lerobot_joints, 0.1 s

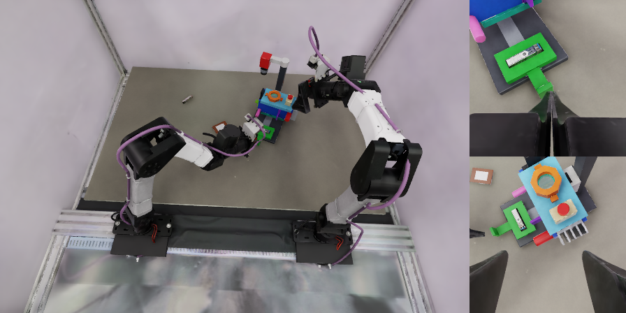R joints -1 91 80 -35 -35 -26, 412 -229 218, 57 57 -59, 66 -74 -8, 86. L joints -49 112 49 44 -1 1, 328 -75 67, 62 -72 -33, -76 -65 -2, 0. Camera -192 -1 869, 49 1 -87, 4 -100 2
{"right_j1.pos": -1.2, "right_j2.pos": 90.7, "right_j3.pos": 80.2, "right_j4.pos": -35.4, "right_j5.pos": -35.5, "right_j6.pos": -26.3, "right_grip.pos": 97, "left_j1.pos": -49.5, "left_j2.pos": 111.9, "left_j3.pos": 48.6, "left_j4.pos": 44.4, "left_j5.pos": -0.6, "left_j6.pos": 1.5, "left_grip.pos": 0}

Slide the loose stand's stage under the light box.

{"right_j1.pos": -1.0, "right_j2.pos": 89.1, "right_j3.pos": 78.0, "right_j4.pos": -34.9, "right_j5.pos": -33.5, "right_j6.pos": -25.5, "right_grip.pos": 98, "left_j1.pos": -49.6, "left_j2.pos": 114.2, "left_j3.pos": 47.9, "left_j4.pos": 46.2, "left_j5.pos": -0.9, "left_j6.pos": 0.5, "left_grip.pos": 0}
